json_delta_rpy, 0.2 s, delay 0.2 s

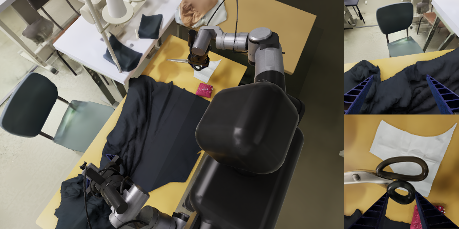R 342 -529 78, 7 -22 -97, -96 -29 0, 52. L 442 223 254, 82 -12 -57, -14 -99 2, 103. Camera 139 137 1059, 18 -31 -94, -87 -50 0

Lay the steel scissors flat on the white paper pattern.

{"right": {"position": {"x": -14.7, "y": -14.5, "z": -24.8}, "rotation": {"roll": 0.1, "pitch": 0.0, "yaw": -2.7}, "grip": 0.11}}
